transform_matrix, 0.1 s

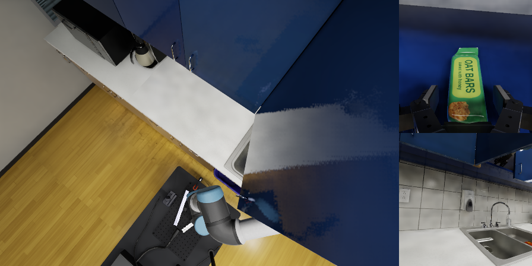R 689 -141 666, 82 14 -55, 17 -98 0, 62. Camera 160 161 1445, 22 16 -96, 60 -80 0
matrix: 0.540 0.173 0.823 0.689 0.094 -0.985 0.145 -0.141 0.836 -0.001 -0.549 0.666; gripper: 0.062

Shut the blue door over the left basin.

matrix: 0.541 0.174 0.823 0.685 0.096 -0.985 0.145 -0.141 0.836 0.000 -0.549 0.669; gripper: 0.070
